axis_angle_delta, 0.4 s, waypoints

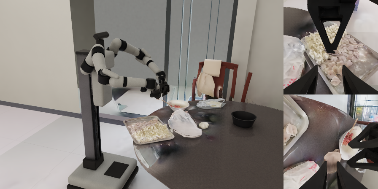R 451 -47 189, -2 64 -77, 2 77 64, 13. L 451 7 188, 3 -94 -33, -100 -3 1, 36. Camera 906 -1659 820, -32 88 -34, 94 34 0

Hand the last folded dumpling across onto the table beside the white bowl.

right gripper: 1.2
left position: -0.1 -4.2 -1.5; rotation: -0.87 0.01 -0.50 0.9; gripper: 3.7
